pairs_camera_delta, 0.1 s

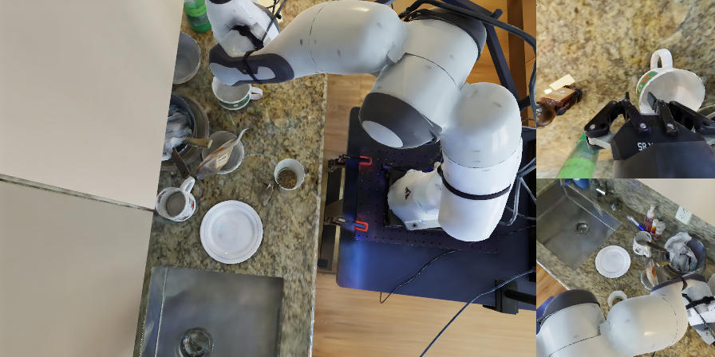R -92 -334 1007, 1 15 99, -34 93 -14, 45. Camera 1181, 0 -16 -99

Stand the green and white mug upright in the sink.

position x=+0 y=+1 z=+0 rotation rx=-0.7 ry=-0.1 rz=+0.4
